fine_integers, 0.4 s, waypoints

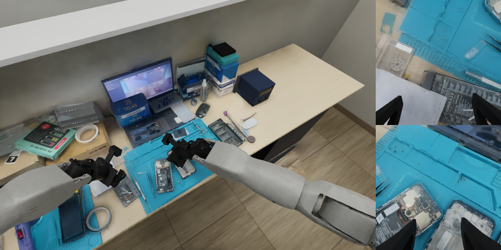R 542 136 66, 29 60 -74, 89 -45 -2, 48. L 459 359 75, 38 -21 -90, -52 -85 -2, 77. Base. Camera 159 61 816, 59 0 -81, 0 -100 0
54161,13573,6580,-22328,-13596,-8447,4839,45852,35911,7469,28542,-8088,6580,7724,0,0,0

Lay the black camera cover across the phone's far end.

57082,12611,6808,-23217,-12271,-9380,5625,49800,34111,7147,27892,-9376,6365,8702,2,-2,-8
